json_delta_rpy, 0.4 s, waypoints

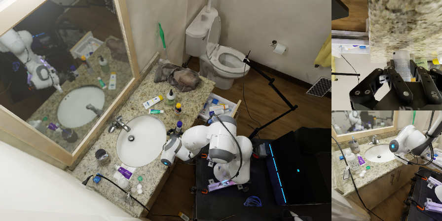R 272 332 42, 85 -22 -48, 26 96 2, 36. Camera -328 379 1484, 46 3 -89, 6 -100 -1

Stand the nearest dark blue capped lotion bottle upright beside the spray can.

{"arm": {"position": {"x": 1.9, "y": 1.1, "z": -8.2}, "rotation": {"roll": -1.4, "pitch": 0.8, "yaw": -0.2}, "grip": 0.00}}
